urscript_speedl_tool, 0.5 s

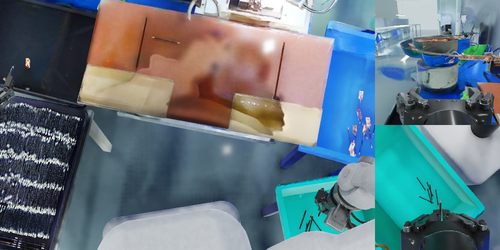R 359 1271 95, -3 99 -10, -86 3 51, 3. L -439 983 393, 11 27 96, 99 1 -11, 88. Camera 1136, 0 97 25, 100 0 0

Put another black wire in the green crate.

speedl(in_tool([0.010, -0.040, 0.081, 0.03, 0.05, 0.14]), a=5) # right
rq_move(255) # right
speedl(in_tool([0.000, 0.000, 0.000, 0.00, 0.00, 0.00]), a=5) # left
rq_move(0) # left
